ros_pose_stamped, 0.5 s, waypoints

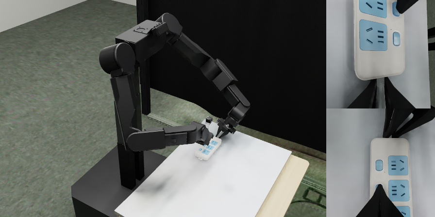R 464 13 45, 3 52 -85, 100 -4 1, 0. L 489 115 16, -40 -44 -80, -90 5 42, 11. Base. Camera 1012 -1289 1209, -43 70 -56, 85 52 0
right_pose: {position: {x: 0.4645, y: 0.0127, z: 0.0446}, orientation: {x: -0.694, y: -0.667, z: -0.200, w: 0.184}}
right_gripper: {position: 0.0000}
left_pose: {position: {x: 0.4892, y: 0.1155, z: 0.0164}, orientation: {x: 0.690, y: -0.653, z: 0.007, w: 0.313}}
left_gripper: {position: 0.0105}
base: {forward: 0.0000, left: 0.0000, turn_left: 0.000}

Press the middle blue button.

right_pose: {position: {x: 0.4549, y: -0.0004, z: 0.0191}, orientation: {x: -0.696, y: -0.666, z: -0.199, w: 0.184}}
left_pose: {position: {x: 0.4894, y: 0.1152, z: 0.0164}, orientation: {x: 0.689, y: -0.652, z: 0.011, w: 0.317}}
left_gripper: {position: 0.0000}
